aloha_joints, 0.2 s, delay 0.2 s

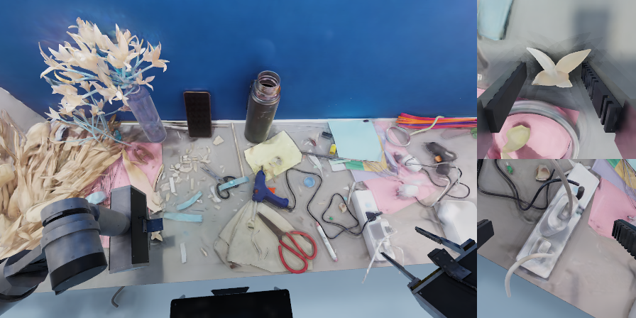R joints 99 -57 -76 -138 39 111 -19, 309 -393 134, 57 1 -82, 49 -81 32, 92. L joints -117 -81 146 -104 -31 107 17, 381 208 22, 2 -8 -100, -99 -17 0, 41. Camera 306 22 622, 43 -8 -90, -7 -100 6
[-2.044, -1.416, 2.543, -1.821, -0.533, 1.860, 0.301, 0.45, 1.725, -1.002, -1.333, -2.414, 0.679, 1.935, -0.327, 1.00]

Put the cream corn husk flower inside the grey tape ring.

[-2.030, -1.425, 2.534, -1.811, -0.516, 1.857, 0.314, 0.46, 1.725, -1.002, -1.333, -2.414, 0.679, 1.935, -0.327, 1.00]
